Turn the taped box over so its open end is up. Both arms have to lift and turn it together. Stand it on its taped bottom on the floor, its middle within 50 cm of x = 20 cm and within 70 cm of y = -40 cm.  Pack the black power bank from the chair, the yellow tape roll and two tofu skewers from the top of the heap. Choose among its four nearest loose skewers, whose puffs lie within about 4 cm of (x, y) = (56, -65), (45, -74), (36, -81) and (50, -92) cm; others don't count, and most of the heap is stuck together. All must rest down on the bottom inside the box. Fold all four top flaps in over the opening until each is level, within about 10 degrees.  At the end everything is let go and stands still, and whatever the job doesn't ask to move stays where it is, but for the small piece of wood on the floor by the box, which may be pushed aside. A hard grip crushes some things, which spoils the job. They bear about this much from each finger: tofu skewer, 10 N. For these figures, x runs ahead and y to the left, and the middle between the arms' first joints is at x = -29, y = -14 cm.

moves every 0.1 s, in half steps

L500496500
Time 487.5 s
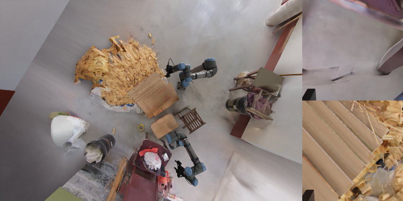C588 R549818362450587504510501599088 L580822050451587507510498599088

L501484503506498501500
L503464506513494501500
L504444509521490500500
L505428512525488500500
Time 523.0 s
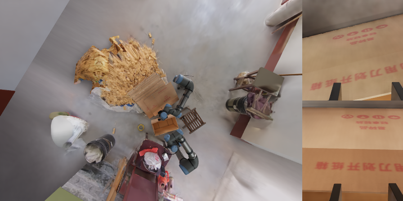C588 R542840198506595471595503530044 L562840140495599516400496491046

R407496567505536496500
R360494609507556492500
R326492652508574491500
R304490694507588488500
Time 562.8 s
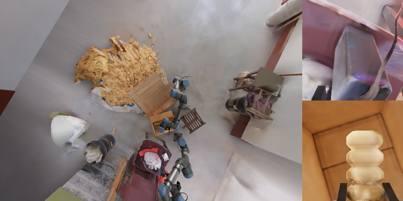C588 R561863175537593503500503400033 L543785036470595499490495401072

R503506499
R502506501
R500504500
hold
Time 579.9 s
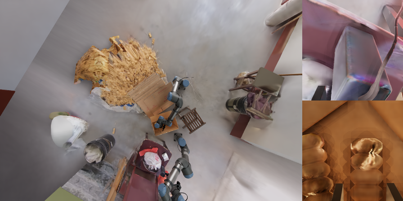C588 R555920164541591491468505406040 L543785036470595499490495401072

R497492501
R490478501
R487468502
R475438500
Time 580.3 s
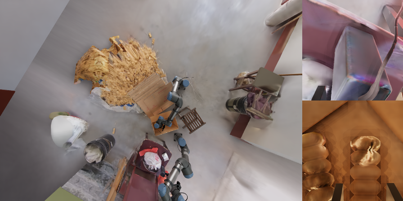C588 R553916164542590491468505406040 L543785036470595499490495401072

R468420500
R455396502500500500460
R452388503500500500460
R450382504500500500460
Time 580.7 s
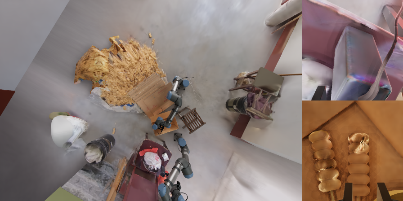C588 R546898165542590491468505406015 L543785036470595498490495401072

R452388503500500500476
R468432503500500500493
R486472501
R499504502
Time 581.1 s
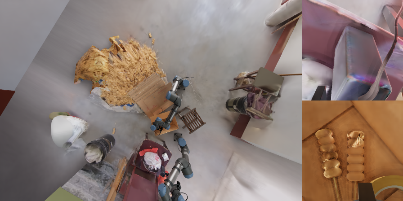C588 R541886165542590491468505406000 L543785036470595498490495401072

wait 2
R499498502499498502500
R493488508494494503500
R488474516487488506500
R481452529479482509500
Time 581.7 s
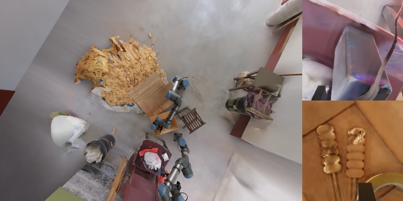C588 R539884167540591488472500404000 L543785036470595498490495401072

R478440538472476512500
R474430550467470513500
R475422560464466519500
R478418570462462522500
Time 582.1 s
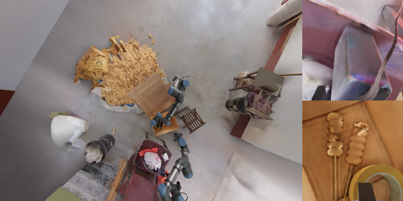C588 R535873176535591477492478403000 L543785036470595498490495401072

R483416582459460527500
R489418593460458530500
R494420603460456535500
R501424607460456537500
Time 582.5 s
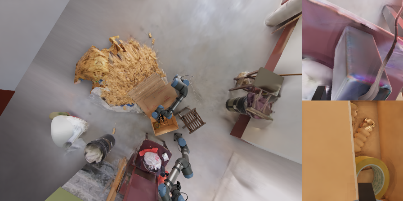C588 R533859193525589462524456413000 L543785036470595498490495401072

R507432612461456540500
R516440613466458540500
R521448613469460542500
R525456609472462541500
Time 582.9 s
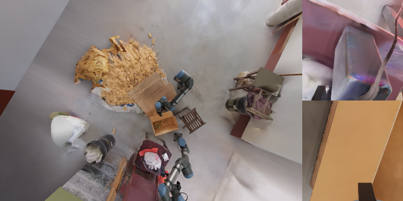C588 R535848213515584449557450435000 L543785036470595498490495401072

R528466601474466541500
R528474592478470538500
R528482580483476534500
R524486567487480527500
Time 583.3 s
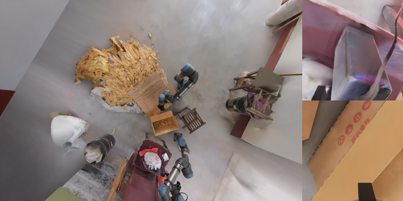C588 R540844230506580440578459453000 L543785036470595498490495401072

R521492549491484520500
R514494529495490513500
R506496513499496506500
R502496504
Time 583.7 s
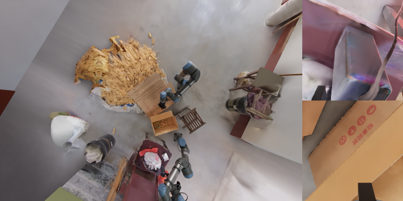C588 R542843235503578438584464459000 L543785036470595498490495401072

hold
hold
hold
R497514489496494502500
R489554466494480506500
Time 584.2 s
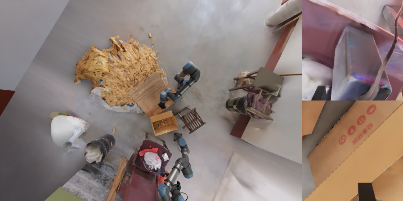C588 R542845233504578437585464461000 L543785036470595498490495401072

R482608439490460513500
R480648426486448517500
R484664431483444518500
R491648447482452515500
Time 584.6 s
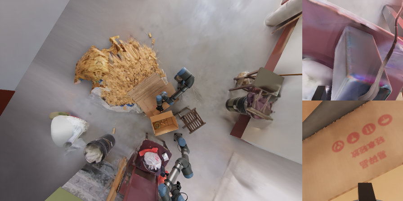C588 R539870221517573433596471493000 L543785036470595498490495401072

R498604467489466512500
R501550487494486506500
R501516498
hold
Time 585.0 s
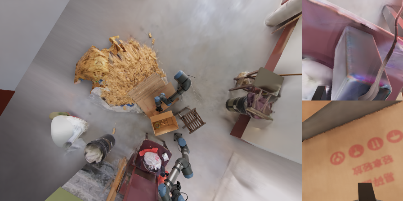C588 R539879218521571433597475503000 L543785036470595498490495401072

hold
hold
L497502501498506499500
L496506500497520498500
L492510498493534496500
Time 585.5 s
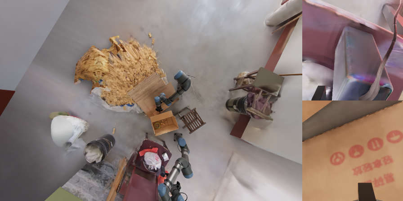C588 R539879218521571433597475503000 L543786036471596499483494402072

L490512497490544497500
L490512497490542497500
L492508498494532499500
L495506497498514499500
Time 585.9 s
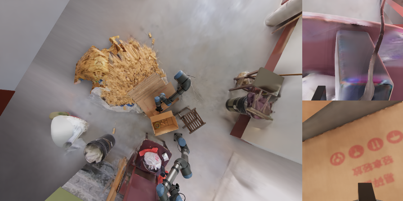C588 R539879218521571433597475503000 L541787035472596501461490409072

hold
hold
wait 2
L491520504502506492500
L476558514509520480500
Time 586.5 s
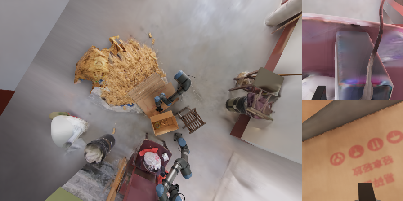C588 R539879218521571433597475503000 L540790036475597503458492410072

L472572521511526472500
L482548515508518482500
L494514506501506494500
hold
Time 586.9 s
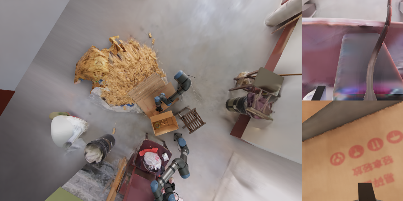C588 R539879218521571433597475503000 L537797038486599509449500414072

hold
hold
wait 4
L500498500500500500460
L500498500500500500460
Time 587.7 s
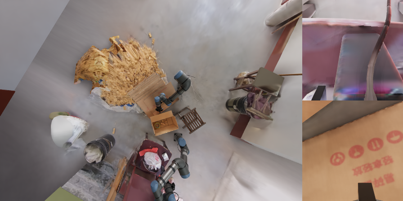C588 R539879218521571433597475503000 L537797038485599508449500414065

L500498500500500500460
L500502500501500498460
L500500500500500500460
L500500500500500500460
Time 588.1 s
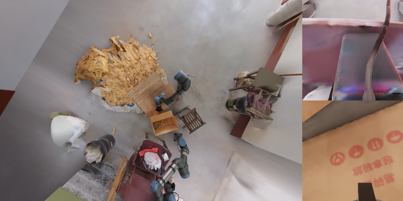C588 R539879218521571433597475503000 L537797038485599508449500414048

L500498500500500500460
L500494500
L500478500
L500464500
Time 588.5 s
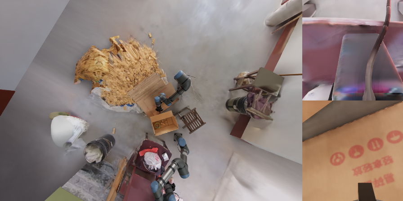C588 R539879218521571433597475503000 L537795038485599508449500414048

L498470499
L500488500
hold
hold
